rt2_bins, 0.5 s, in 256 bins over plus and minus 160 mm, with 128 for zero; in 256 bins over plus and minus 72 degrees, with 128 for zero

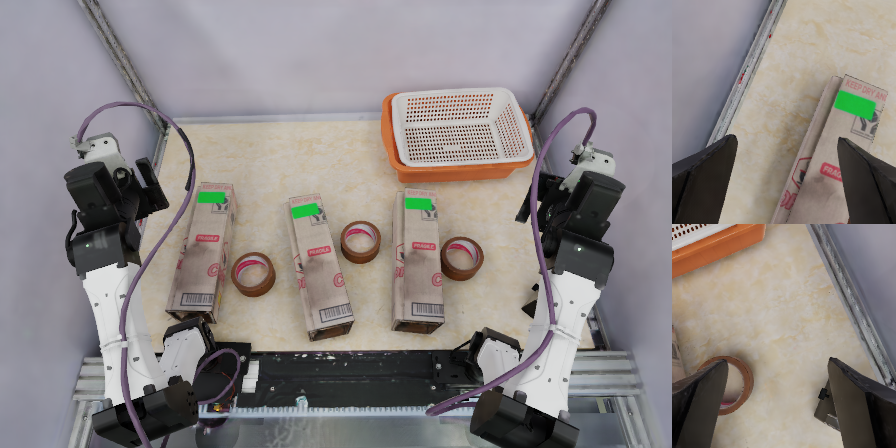R 253 -401 273, 80 -27 -54, -32 -95 0, 74. L 252 409 296, 82 34 -46, 38 -92 0, 73. Camera -176 -26 961, 49 5 -87, 5 -100 -3

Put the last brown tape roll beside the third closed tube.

0 128 128 128 128 128 128 38 128 128 128 128 128 128 38
